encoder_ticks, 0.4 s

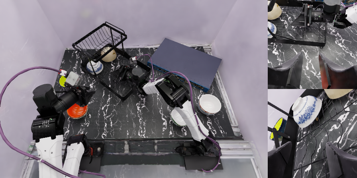R joints 41 145 88 54 -8 47, 467 162 71, 66 75 -4, 50 -48 -72, 64. L joints 10 33 49 -38 43 15, 209 232 285, 79 -54 -27, -56 -83 0, 31. Camera -126 25 850, 51 2 -86, 0 -100 -2
2509,3697,3049,2666,1956,2577,64,2166,2420,2608,1613,2539,2216,31

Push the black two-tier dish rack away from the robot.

2508,3738,3116,2684,1955,2578,65,2166,2420,2608,1613,2539,2216,30
